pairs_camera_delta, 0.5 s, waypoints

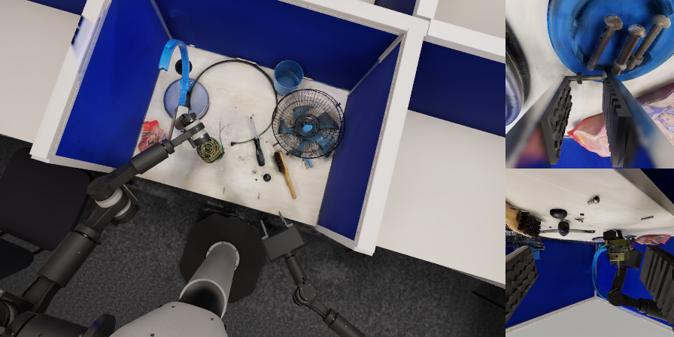R 72 196 1127, -40 -79 47, -90 43 -4, 70. L -331 -164 1226, -42 0 91, -19 98 -9, 21. Camera 1228, 0 -9 -100

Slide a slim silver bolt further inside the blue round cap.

R: position x=-6 y=+0 z=-1 rotation rx=+0.1 ry=-0.6 rz=-0.3 grip=+1 | L: position x=+17 y=+8 z=-14 rotation rx=+0.1 ry=+0.2 rz=+0.1 grip=-11
